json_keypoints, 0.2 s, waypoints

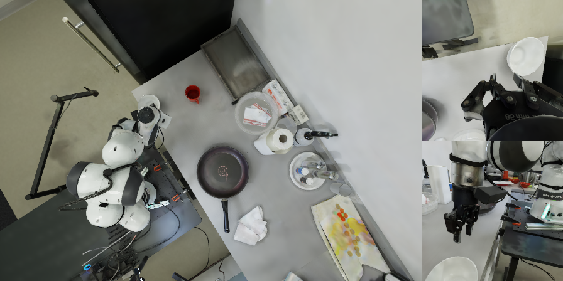R 312 327 125, 4 17 -98, 21 96 17, 53. Camera 424 -24 1433, 5 5 -100, 84 -55 1
{"arm": {"points": [307.9, 306.4, 243.4, 304.8, 291.6, 118.9, 320.2, 362.0, 131.7]}}

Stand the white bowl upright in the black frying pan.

{"arm": {"points": [296.1, 325.4, 248.6, 294.4, 314.2, 123.6, 308.4, 384.2, 138.5]}}
